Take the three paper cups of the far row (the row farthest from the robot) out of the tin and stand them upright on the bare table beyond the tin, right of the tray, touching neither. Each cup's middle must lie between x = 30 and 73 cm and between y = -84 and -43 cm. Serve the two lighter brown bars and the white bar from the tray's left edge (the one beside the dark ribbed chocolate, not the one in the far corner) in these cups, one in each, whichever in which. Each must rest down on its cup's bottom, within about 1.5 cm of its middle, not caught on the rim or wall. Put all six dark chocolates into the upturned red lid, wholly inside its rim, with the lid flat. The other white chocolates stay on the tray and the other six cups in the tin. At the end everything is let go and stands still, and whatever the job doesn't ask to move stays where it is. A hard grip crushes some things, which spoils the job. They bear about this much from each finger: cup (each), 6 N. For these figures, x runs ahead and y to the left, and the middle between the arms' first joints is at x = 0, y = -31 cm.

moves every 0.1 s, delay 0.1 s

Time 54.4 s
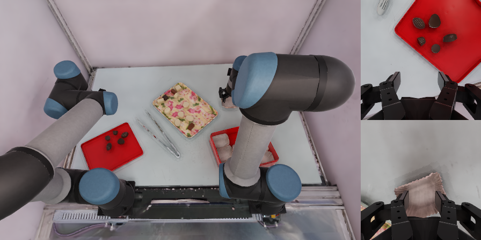C560 R552733412497600509597505477043 L397707379500600500466499406059

R500506497499500500492
R500505497499500500492
R500503497499500500492
R500501498
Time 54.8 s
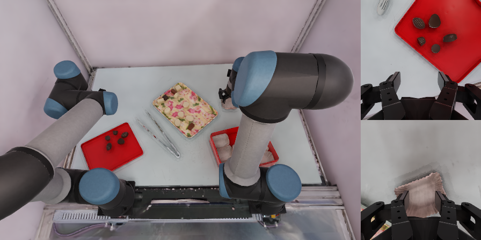C560 R552735412497600509597504477035 L397707379500600500466499406059

hold
hold
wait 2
R500490501
R500482501
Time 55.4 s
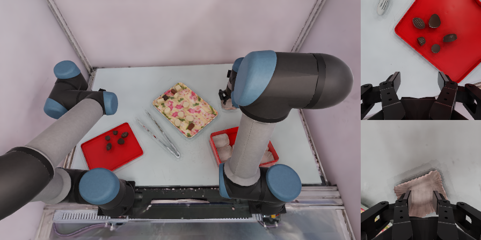C560 R552735411497600508597504477035 L397707379500600500466499406059

R500463501
R499447501
R497445492501503500467
R494449483501506500467
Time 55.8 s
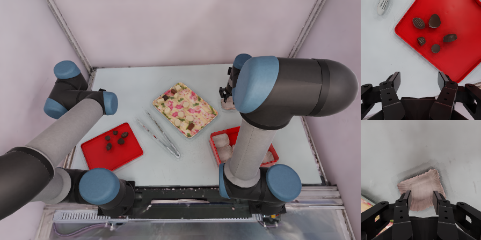C560 R552727411497600508597504477035 L397707379500600500466499406059

R488463461501512501467
R482476442501517501469
R477486423501522502483
R473493410501526502500
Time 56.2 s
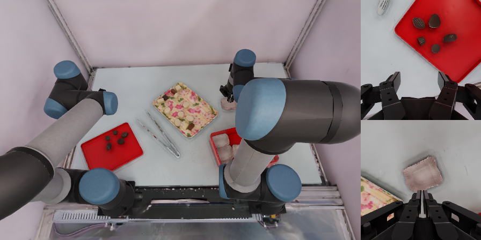C560 R548718401498600508594505467002 L397707379500600500466499406059

R471497403501528503500
R471499399501529503500
R472500401501528503500
R473501405500526503498
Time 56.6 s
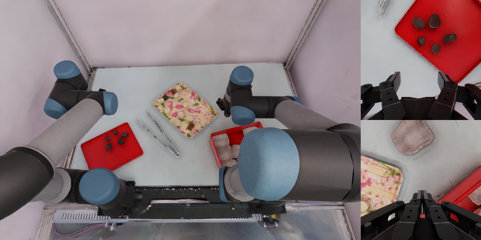C560 R542717377497600510584507446002 L397707379500600500466499406059

R478501422500519502498
R483501439500512501498
R489501460500507501498
R493501476500503500498
